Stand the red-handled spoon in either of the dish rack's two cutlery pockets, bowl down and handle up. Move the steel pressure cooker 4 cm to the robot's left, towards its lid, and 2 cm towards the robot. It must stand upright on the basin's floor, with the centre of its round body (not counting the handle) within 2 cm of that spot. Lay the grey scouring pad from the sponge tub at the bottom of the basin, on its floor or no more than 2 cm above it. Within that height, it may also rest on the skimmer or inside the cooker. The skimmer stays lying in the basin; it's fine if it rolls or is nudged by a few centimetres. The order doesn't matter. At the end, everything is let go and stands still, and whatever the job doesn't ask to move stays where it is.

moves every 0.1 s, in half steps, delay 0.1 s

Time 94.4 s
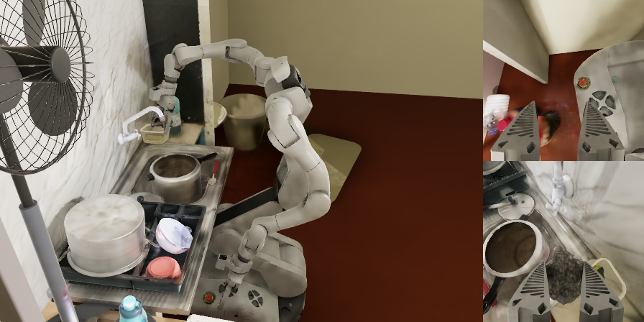C535 R404771705470592477425492565090e496693750 L479889552468595495516510598119e572751545 E500533

R533512465500498504500
R533508449498496508500e528498513
R539510439498494510500
R519496460498496510500
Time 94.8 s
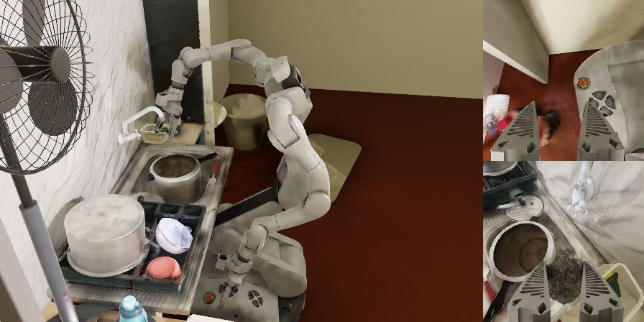C535 R410773695466591475424489564090e502694752 L479889552468595495516510598119e572751545 E500533

R519496458498498510500
R529504443496496510500
R535506433496494510500
R525504455498496508500
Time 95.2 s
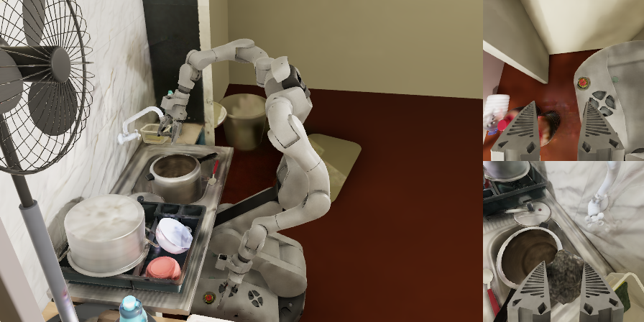C535 R415773683459587472423484562090e506694754 L479889552468595495516510598119e572751545 E500533

R523502455498496508500
R529504443498496510500
R534506431496496512500
R527506453498496506500
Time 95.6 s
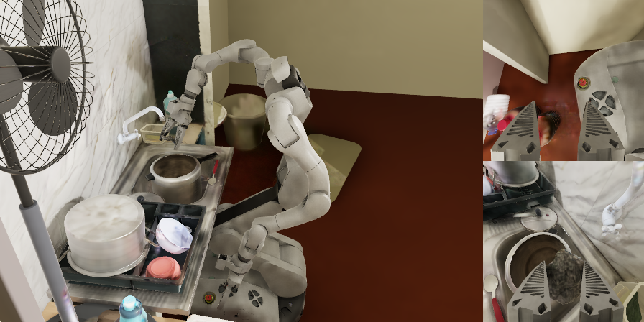C535 R418773674454584470423479561090e508695754 L479889552468595495516510598119e572751545 E500533

R525520455500496502500
R525530447
R534538431502496502500
R523526453
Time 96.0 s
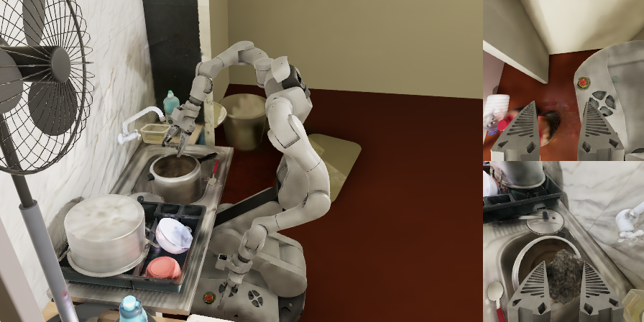C535 R423777663451582470424476560090e505698753 L479889552468595495516510598119e572751545 E500533

R515542468504496494500
R506564478508500488500
R508578478510500484500
R508554486508498488500
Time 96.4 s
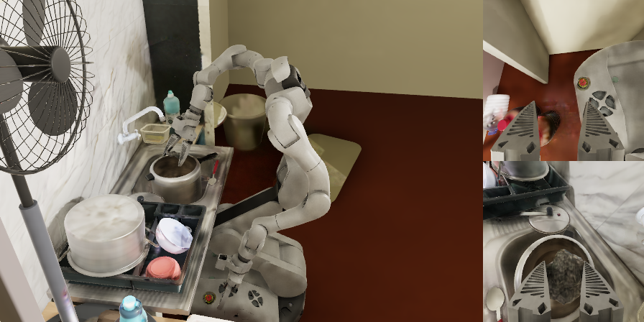C535 R424785659455585472422478559089e498701749 L479889552468595495516510598119e572751545 E500533

R504554492508498488500e459530469
R502570498512502484500e453534459
R506586496512502480500
R504558494508500486500
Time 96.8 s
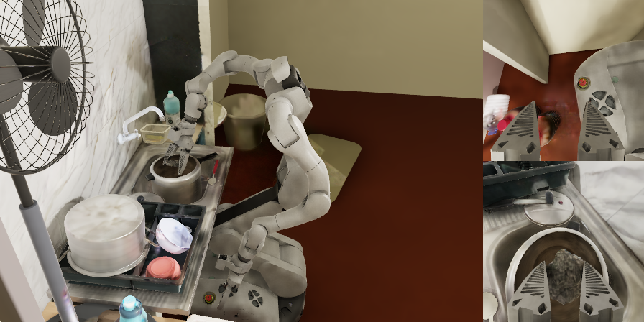C535 R424798657464591479421483559089e488706741 L479889552468595495516510598119e572751545 E500533

R504556494508500488500
R504570498510500486500
R504580496512500484500
R504552496508500488500
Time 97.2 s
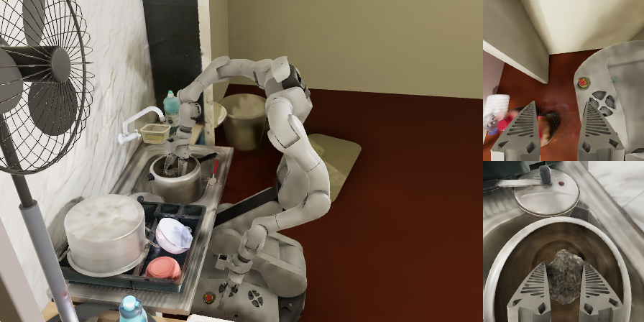C535 R423808657471594484421486559089e482710735 L479889552468595495516510598119e572751545 E500533

R504552496504498492500
R506568500504498492500e488512478
R508576500506500492500e485514474
R494538494
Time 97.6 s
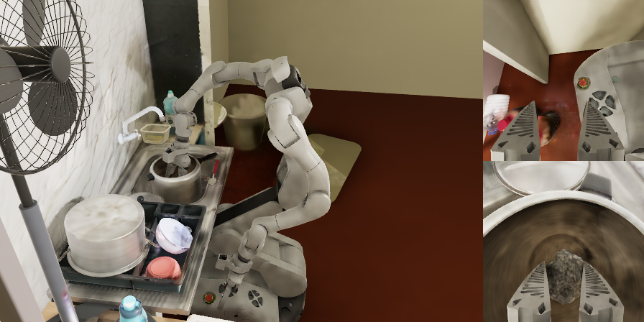C535 R425821657477597487420489558089e479713730 L479889552468595495516510598119e572751545 E500533

R494530494
R502538498500500498500
R506542500502500496500
R504534498
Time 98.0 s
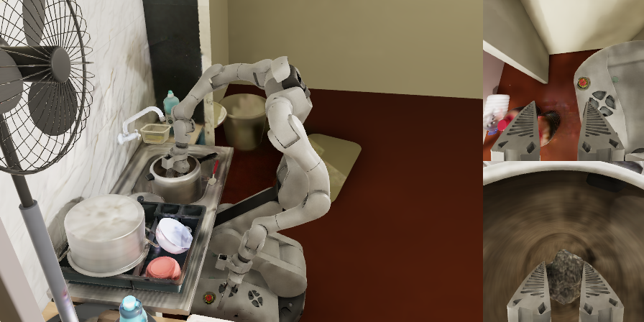C535 R423827657478597489420488559089e477715727 L479889552468595495516510598119e572751545 E500533

R504528498
R506522498
R504518498
R504516498
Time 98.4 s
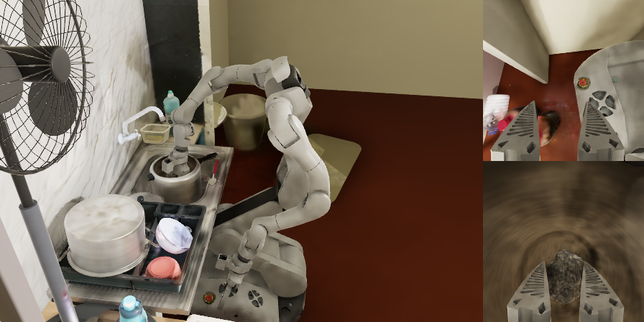C535 R423831656478597489420489559089e477717725 L479889552468595495516510598119e572751545 E500533

R504516500
R504516500
R504516500e496498496
R504514500e496498496
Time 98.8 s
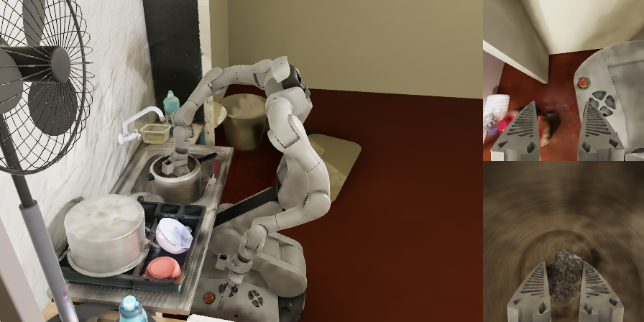C535 R424834657478597489420489559089e477718725 L479889552468595495516510598119e572751545 E500533

R498504496
R498500496
hold
R500500498500498498514
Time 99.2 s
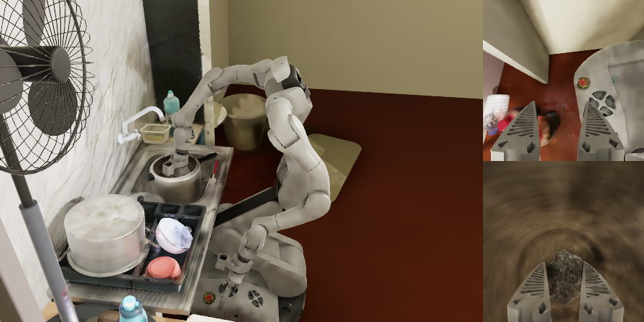C535 R424835657478597489420489559089e477718724 L479889552468595495516510598119e572751545 E500533

R500500498500498498507
hold
R502502504
R504502502
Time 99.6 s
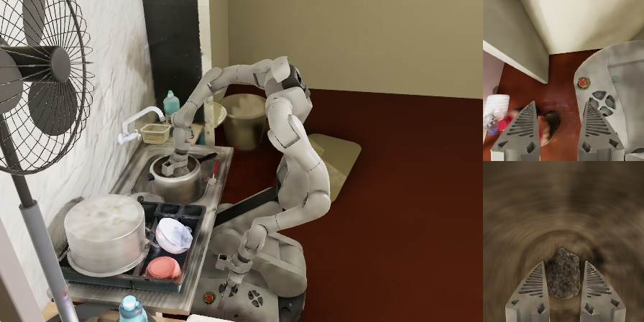C535 R423835656479597489419489558097e477718724 L479889552468595495516510598119e572751545 E500533

R504502502
hold
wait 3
R500472500498500502500
R500442500
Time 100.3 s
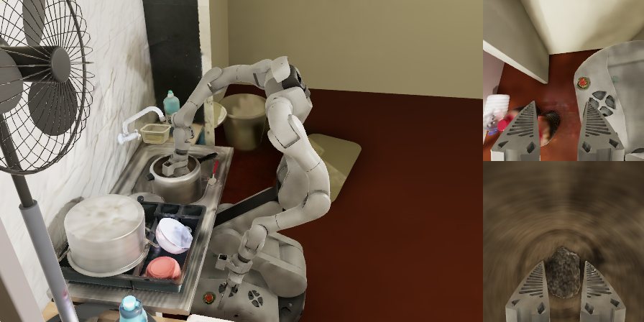C535 R424835656479597489419489558097e477717725 L479889552468595495516510598119e572751545 E500533

R496404500496502506500
R496384502496502508500
R500376506492504512500
R502376510488504516500
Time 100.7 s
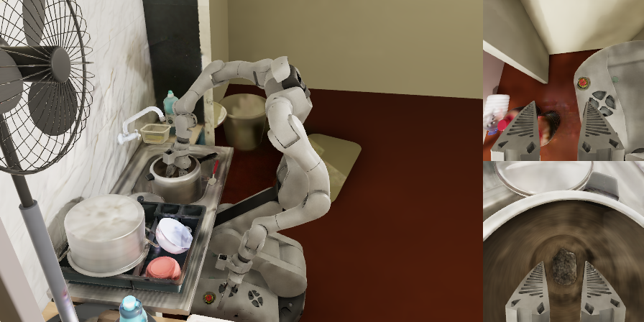C535 R425817656476596486420488559097e479710731 L479889552468595495516510598119e572751545 E500533

R512378512482506520500
R516378508479508524500
R536388491476518521495
R549398475474526513495
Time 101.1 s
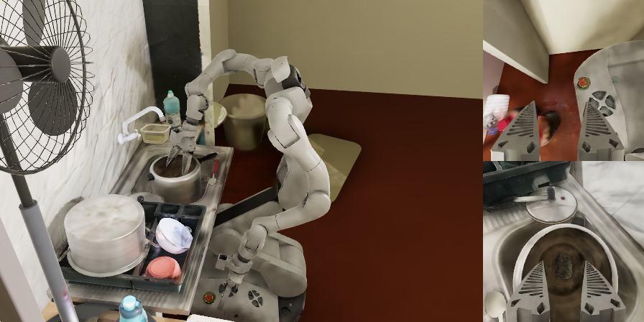C535 R429794656463590477424485563095e491703744 L479889552468595495516510598119e572751545 E500533

R559406461472530509491
R561410455472532507491e557496527
R537446471484520504491
R518490492494508500491
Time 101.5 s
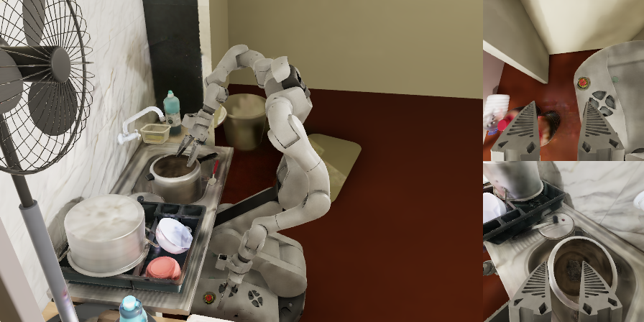C535 R440777647452583470438492578082e502700751 L479889552468595495516510598119e572751545 E500533

R502502500498502498491
R498500500498502500491
R498498500500502500491
R498498500500502500491
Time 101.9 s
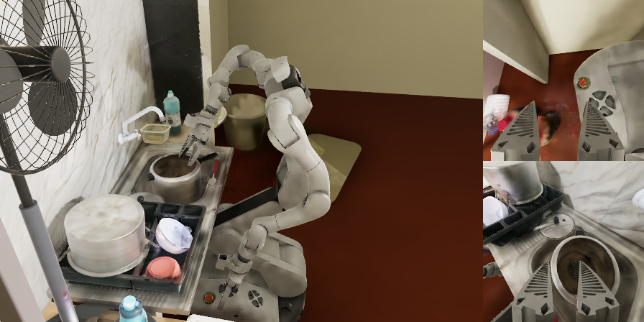C535 R441777647452582470439494579068e504701752 L479889552468595495516510598119e572751545 E500533

R500498498498500500495
hold
hold
hold
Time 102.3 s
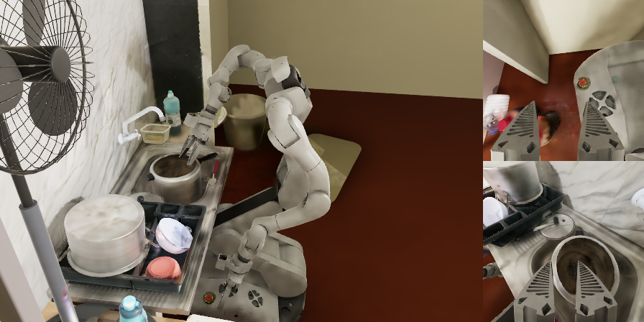C535 R441776647452582469439494579061e504701752 L479889552468595495516510598119e572751545 E500533

hold
R508514490
R518528482
R529550473
R533560467
